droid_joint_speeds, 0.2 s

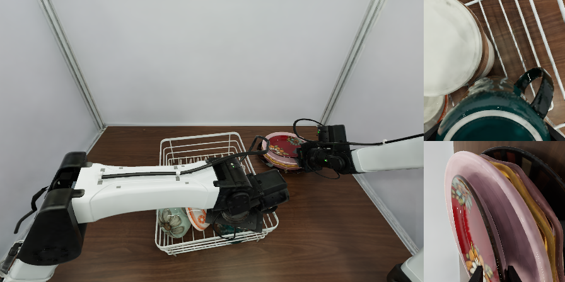R joints 10 100 48 12 -3 87, 445 -318 77, 76 17 -63, -60 -16 -78, 22. L joints -75 131 117 -66 -19 -61, 185 -56 94, 37 -9 -93, -20 -98 2, 84. Camera -87 5 582, 77 0 -63, 0 -100 0

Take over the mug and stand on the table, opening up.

[0.01, 0.06, 0.52, -0.94, 0.05, -0.03, 0.75, 0.00, 0.00, 0.00, 0.00, 0.00, 0.00, 0.54]
